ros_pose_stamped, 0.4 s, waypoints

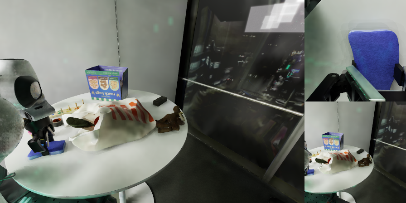R 231 210 12, 1 0 -100, 76 65 0, 57. Camera 33 -321 426, 84 33 -43, 39 -92 4
pose: {position: {x: 0.2308, y: 0.2098, z: 0.0118}, orientation: {x: 0.418, y: 0.908, z: 0.000, w: 0.004}}
gripper: {position: 0.0575}

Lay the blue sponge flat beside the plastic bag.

pose: {position: {x: 0.2298, y: 0.2119, z: 0.0148}, orientation: {x: 0.422, y: 0.907, z: -0.001, w: -0.001}}
gripper: {position: 0.0737}
